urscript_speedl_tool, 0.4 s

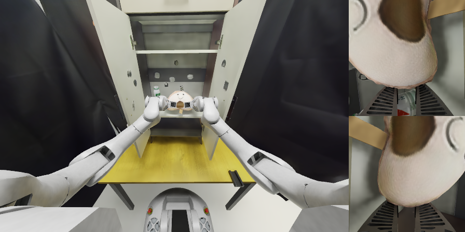R 158 351 722, 2 43 90, -7 -90 43, 40. L -71 350 731, 6 43 90, -10 90 -43, 41. Base. Camera 755, 0 54 84, 100 1 0

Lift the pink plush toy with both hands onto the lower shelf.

speedl(in_tool([-0.003, 0.032, 0.137, 0.09, 0.03, 0.00]), a=5) # right
rq_move(170) # right
speedl(in_tool([-0.010, -0.035, 0.137, -0.09, 0.00, 0.00]), a=5) # left
rq_move(167) # left
set_base([0.000, 0.000, 0.000])
